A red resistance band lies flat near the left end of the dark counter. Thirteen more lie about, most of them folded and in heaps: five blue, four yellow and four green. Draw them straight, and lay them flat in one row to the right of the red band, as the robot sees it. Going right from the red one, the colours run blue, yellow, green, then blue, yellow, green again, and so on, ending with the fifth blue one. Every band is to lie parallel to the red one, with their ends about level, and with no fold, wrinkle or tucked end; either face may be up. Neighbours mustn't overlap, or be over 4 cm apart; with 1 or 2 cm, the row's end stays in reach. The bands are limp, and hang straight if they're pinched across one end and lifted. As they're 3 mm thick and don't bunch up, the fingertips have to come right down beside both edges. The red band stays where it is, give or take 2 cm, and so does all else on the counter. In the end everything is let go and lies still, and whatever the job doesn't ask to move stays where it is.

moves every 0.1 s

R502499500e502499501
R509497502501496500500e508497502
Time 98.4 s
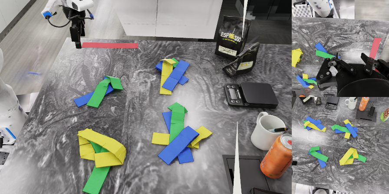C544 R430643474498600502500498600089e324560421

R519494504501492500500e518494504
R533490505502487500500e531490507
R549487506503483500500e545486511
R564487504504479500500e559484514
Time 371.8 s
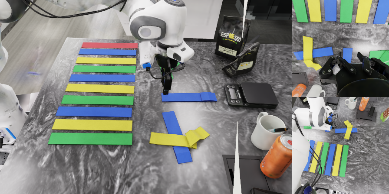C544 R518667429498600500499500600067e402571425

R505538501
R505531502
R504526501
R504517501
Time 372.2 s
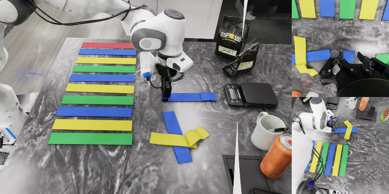C544 R518677429498600500499500600067e405573425

R504511501
R504506501
R504504501
R503503501
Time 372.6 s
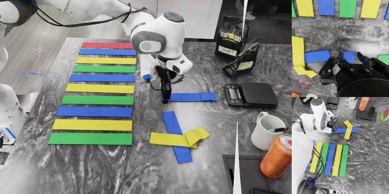C544 R518679429498600500499500600067e406573425

R503503501
R503503501
R504503501
R503503501
R502502501
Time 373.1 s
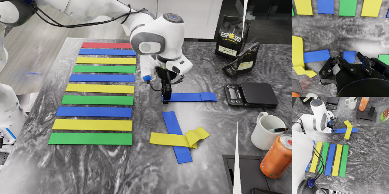C544 R519679429499600500499500600067e406573425

hold
hold
R500500501500501500460
R500500501500501500460
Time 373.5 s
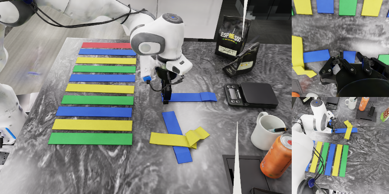C544 R519679429500600500499500600059e406573425

R500500501500501500460
R499501499500501500460
R499501498500501500460
R499501498500501500460
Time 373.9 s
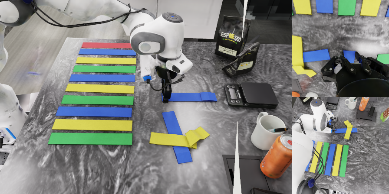C544 R519679430500600500499500600049e405573425

R499496498500501500460
R499492498
R499480498
R499468498
R502450498
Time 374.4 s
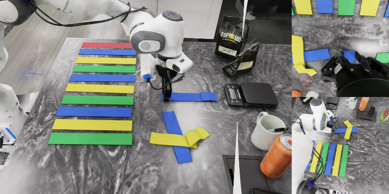C544 R520676430501600500499500600049e405572425

R504435498
R506423498
R507418498
R509416497
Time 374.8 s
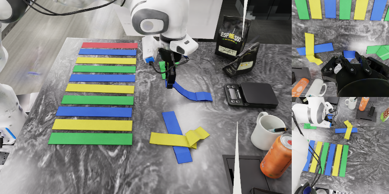C544 R522660430502600500499500600049e402571425

R511417497
R512418497499501500490
R514419497500501498490
R514423493500501496490
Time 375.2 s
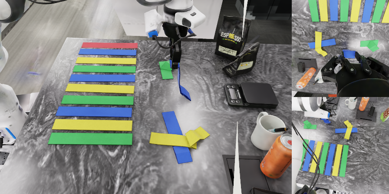C544 R525633429504600500500500600049e402570425

R513427489499501495490
R508435481499501494490
R503440474499500494490
R496448465499500495490
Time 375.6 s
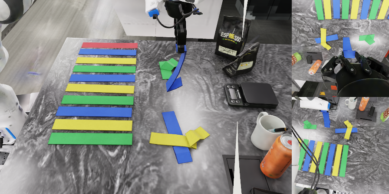C544 R528615425512599500502500600049e402570424

R489452458499499497490
R484458458500498498490
R482463461500498498490
R483470471
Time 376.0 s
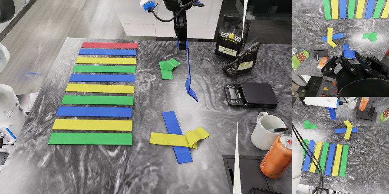C544 R526604412516599499503500600049e400569421

R485476479
R487484489
R490488496
R492491499
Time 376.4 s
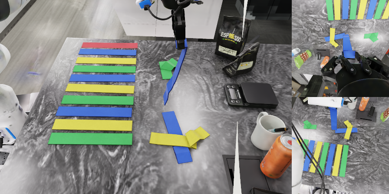C544 R524601409517599499503500600049e398568420

R492491499
R492491499
R492491499
R494492499
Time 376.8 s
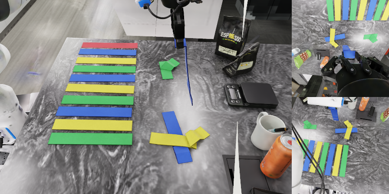C544 R523600409516599499502500600049e398568420

R496494499
R498497499
hold
hold
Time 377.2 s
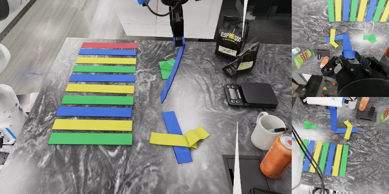C544 R522599409516599500501500600049e398568420

hold
hold
hold
hold
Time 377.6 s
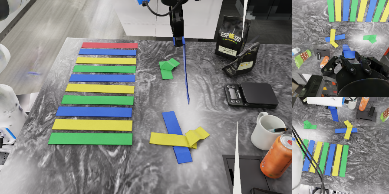C544 R522599409516599500501500600049e398568420

hold
hold
hold
hold
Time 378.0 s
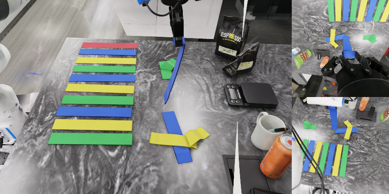C544 R522599409516599500501500600049e398568420

hold
hold
hold
hold
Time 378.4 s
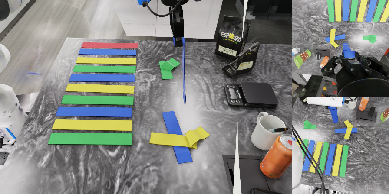C544 R522599409515599500501500600049e398568420

hold
hold
hold
hold
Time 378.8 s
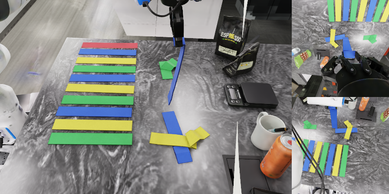C544 R522599409515599500501500600049e398568420

hold
hold
hold
hold
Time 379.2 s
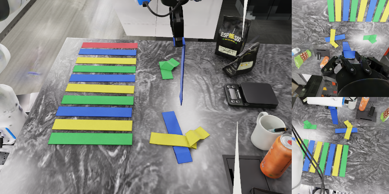C544 R522599409515599500501500600049e398568420

hold
hold
hold
hold
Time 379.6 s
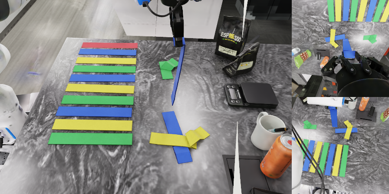C544 R522599409515599500501500600049e398568420

hold
hold
hold
hold
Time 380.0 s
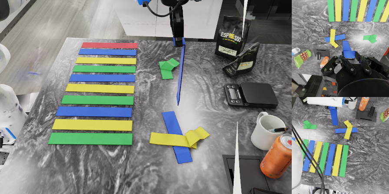C544 R522599409515599500501500600049e398568420

hold
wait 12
R497503485e497498496
R490509447499501503490e498499486
R476517401499501506490e497501473
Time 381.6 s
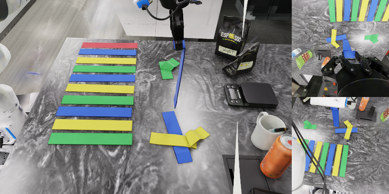C544 R521601402515599499503501600049e398568418

R461522365500500509490e497502462
R465518395500499508490e497502469
R461517407501498508490e497503471
R469513440502496506490e498503480
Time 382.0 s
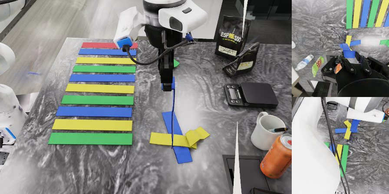C544 R511606367509600498506501600049e397568408

R479508469502496505490e499502488
R488504490502496503490
R495501503501496503490
R497500508501496502490
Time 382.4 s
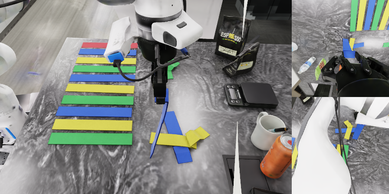C544 R507608358507600499505501600049e396569406

R497500507501496502490
R497500505501497502490
R497499503500497502490
R498499501
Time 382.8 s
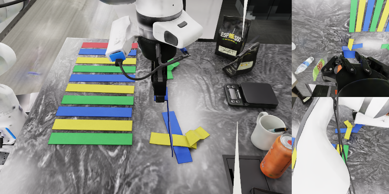C544 R506608360505600500503500600049e396569406

R499498499
R500498497
R500498497
R500499497
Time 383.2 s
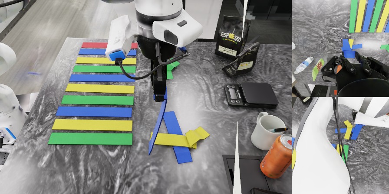C544 R506608360505600500502500600049e396569406

R501500498
R501501498
hold
hold
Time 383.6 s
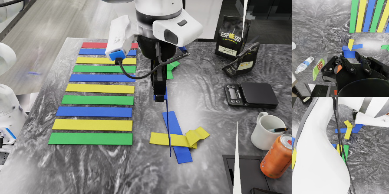C544 R506608360505600500502500600049e396569406

hold
hold
hold
hold
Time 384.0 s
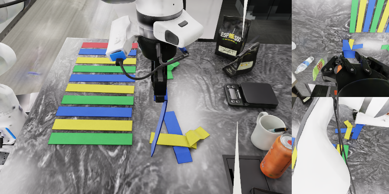C544 R506608360505600500502500600049e397569406

hold
hold
R497502500500501501490
R494504500500501503490
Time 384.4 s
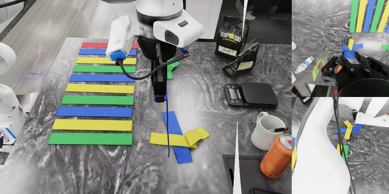C544 R506608360504600499502500600049e397569406

R486516500500501504490
R479528501500501505490
R481526501501501504490
R471524502
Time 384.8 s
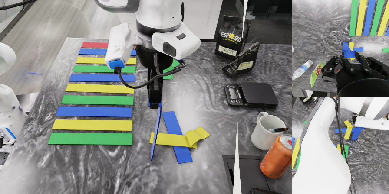C544 R502614359499600500502500600049e395568406

R463519502
R461514502
R453509503
R447506504
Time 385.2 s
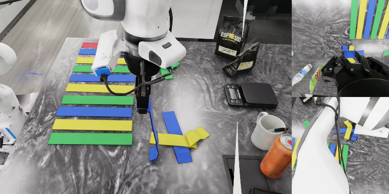C544 R496617359498600501503499600049e389564408

R447504504
R444507503499499497490
R442510503499499497490
R446513503499499497490
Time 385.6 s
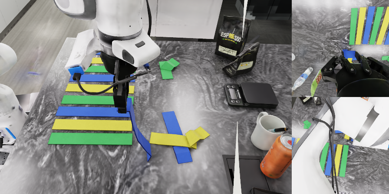C544 R481617359497600501503500600049e376558412

R448521503
R450529503499500497490
R451535503
R452540503
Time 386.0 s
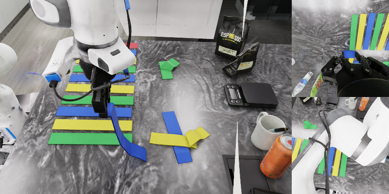C544 R469623359497600500503500600049e365556417

R454542503500500497490
R455543503500500497490
R465533503500500496490
R465533504500500496490
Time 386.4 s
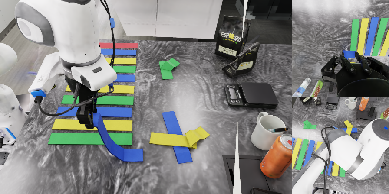C544 R460633359496600500503500600049e358555419

R465533504500500496490
R461538503500500496490
R468531503500500496490
R467532503499500496490
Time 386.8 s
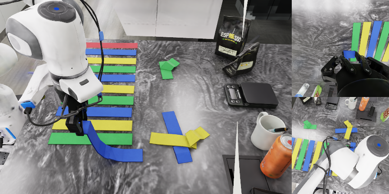C544 R451642360497600501503500600049e352555422

R466534503499500496490
R462538503499500497490
R468531504500500497490
R467532504500500496490
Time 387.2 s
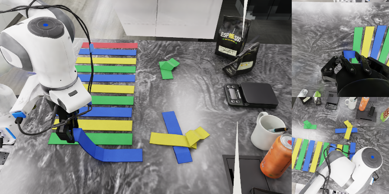C544 R443651360496600500503500600049e348555424

R467534504500500496490
R463538504500500496490
R469531504500500496490
R469532504500500496490
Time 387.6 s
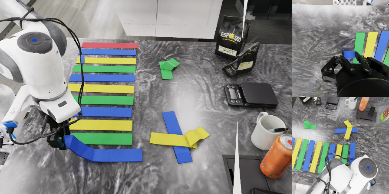C544 R435659360496600500503500600049e344555426

R468534504500500496490
R464539504500500496490
R471531505500500496490
R471533506500500496490
